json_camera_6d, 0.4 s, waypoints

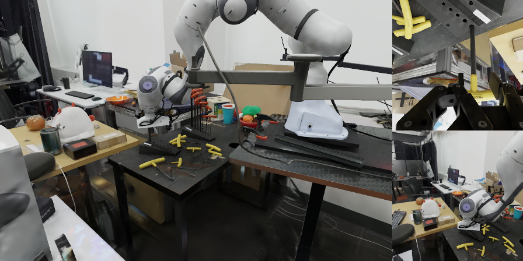R -229 -57 1239, -15 33 93, -98 9 -19, 41. Camera 594, -1 -93 -37
{"arm": {"position": [-0.229, -0.057, 1.239], "rotation": [0.153, 0.938, -0.310, -0.976, 0.095, -0.194], "gripper": 0.041}}

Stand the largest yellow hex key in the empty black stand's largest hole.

{"arm": {"position": [-0.233, -0.058, 1.239], "rotation": [0.144, 0.941, -0.307, -0.977, 0.085, -0.198], "gripper": 0.041}}
